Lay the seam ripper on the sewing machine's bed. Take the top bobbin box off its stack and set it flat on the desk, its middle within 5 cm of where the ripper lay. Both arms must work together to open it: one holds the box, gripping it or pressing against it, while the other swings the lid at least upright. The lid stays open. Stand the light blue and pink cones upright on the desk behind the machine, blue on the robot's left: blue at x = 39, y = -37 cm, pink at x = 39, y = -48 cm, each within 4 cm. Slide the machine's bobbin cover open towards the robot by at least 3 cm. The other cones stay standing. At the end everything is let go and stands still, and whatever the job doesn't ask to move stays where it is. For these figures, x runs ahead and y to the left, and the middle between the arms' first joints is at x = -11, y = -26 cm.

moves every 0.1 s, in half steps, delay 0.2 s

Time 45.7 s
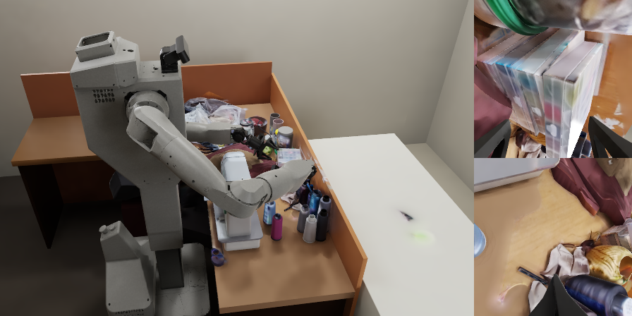C534 R546797626468577555528453583000e495730514 L545813709586549488550413499069e390787718

L529490482503474525506
L531488478503474523500
L529496480501474522506
L529504484501476522500
L517514492500486512500e543492512
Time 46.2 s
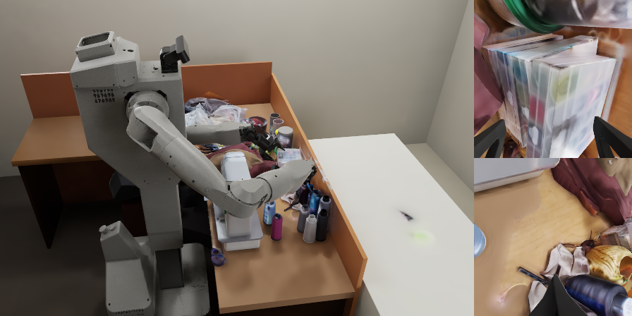C534 R546797626468577555528453583000e495730514 L551812705572568509568427510077e404790711

L511516495e514490528
L498520512
L495516520
L497514504
L496518501e498490530
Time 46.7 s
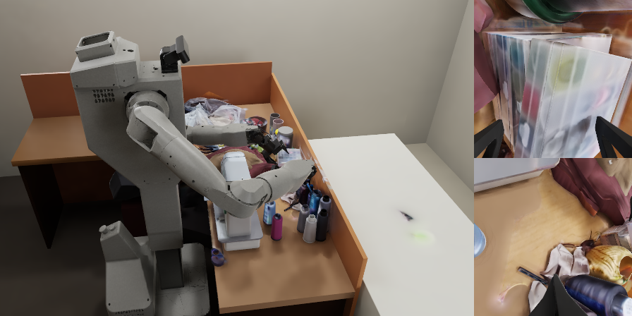C534 R546797626468577555528453583000e495730514 L554815703566574514572432516080e412789711

L496522499e499488536
L495522509
L496518514
L495514507
L493514503
